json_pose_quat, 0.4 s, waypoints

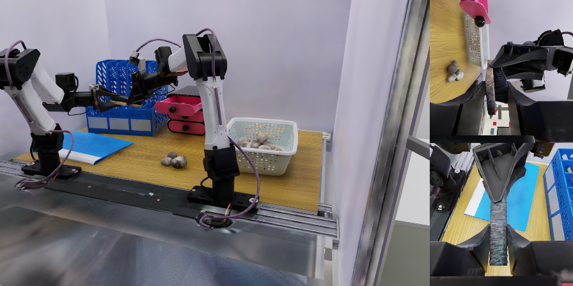R 255 136 212, -20 92 -33, 98 21 0, 24. L 248 187 208, 57 -82 -2, 1 -2 100, 33. Camera -763 -522 493, 89 28 -36, 31 -95 0
{"right": {"position": [0.255, 0.136, 0.212], "rotation": [0.451, -0.513, -0.634, -0.362], "gripper": 0.024}, "left": {"position": [0.248, 0.187, 0.208], "rotation": [0.667, 0.681, 0.213, 0.213], "gripper": 0.033}}

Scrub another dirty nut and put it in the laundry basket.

{"right": {"position": [0.255, 0.135, 0.208], "rotation": [0.450, -0.516, -0.634, -0.358], "gripper": 0.044}, "left": {"gripper": 0.000}}
